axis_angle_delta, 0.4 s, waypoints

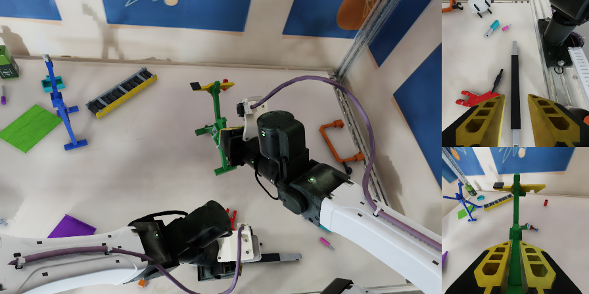R 354 -109 192, 79 38 -49, 33 -93 -17, 10. L 122 -123 62, -2 -72 -69, -100 0 2, 33. Camera -1 -2 699, 53 -14 -84, -8 -99 12

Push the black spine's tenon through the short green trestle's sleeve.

right position: 0.0 0.0 0.0; gripper: 0.0
left position: 0.3 -0.3 -1.6; rotation: 0.53 -0.85 0.06 1.5; gripper: 3.3
